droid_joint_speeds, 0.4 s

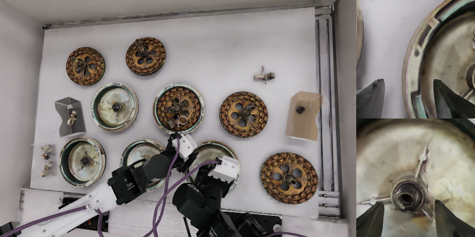R joints 51 60 28 -35 33 63, 179 -187 52, 63 -11 -77, -30 -95 -10, 45. L joints -60 108 63 7 -3 -13, 249 -119 59, 44 -65 -61, -74 -65 16, 43. Camera 292 -197 698, 9 19 -98, 2 -98 -19

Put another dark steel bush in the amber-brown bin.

[-0.04, 0.05, -0.06, 0.13, -0.03, -0.04, 0.49, 0.00, 0.02, -0.01, 0.04, 0.00, 0.01, 0.53]
